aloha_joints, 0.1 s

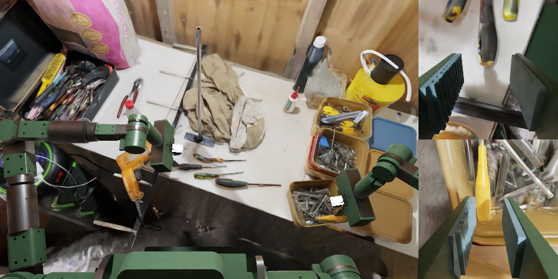R joints 57 28 -56 -120 113 81 -50, 232 -489 99, -11 0 -99, 99 4 -11, 22. L joints -11 77 2 -103 -101 72 1, 413 54 90, 0 -28 -96, -100 1 0, 38. Camera 36 -49 1034, 43 -2 -90, 0 -100 2
[-0.183, 1.338, 0.030, -1.799, -1.754, 1.261, 0.019, 0.45, 0.989, 0.488, -0.984, -2.100, 1.978, 1.414, -0.864, 0.25]

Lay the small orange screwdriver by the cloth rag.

[-0.181, 1.337, 0.032, -1.800, -1.753, 1.262, 0.019, 0.45, 0.981, 0.469, -0.997, -2.124, 1.949, 1.394, -0.873, 0.24]
